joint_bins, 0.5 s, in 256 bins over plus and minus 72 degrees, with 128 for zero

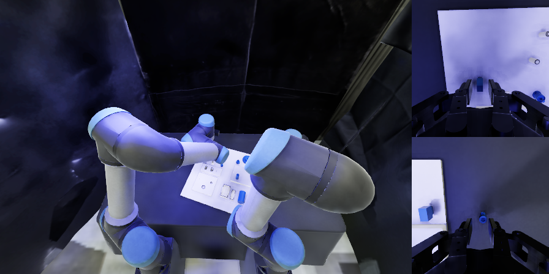R joints -213 -86 136 -140 -90 -13, 395 -343 51, 0 0 -100, -33 -94 0, 25. L joints -218 -67 113 -135 -90 -17, 508 26 39, -1 0 -100, -35 -94 0, 26. Camera -120 5 932, 65 3 -76, 2 -100 -2

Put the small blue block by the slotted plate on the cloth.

154 115 131 139 128 154 96 128 124 128 131 129 128 0
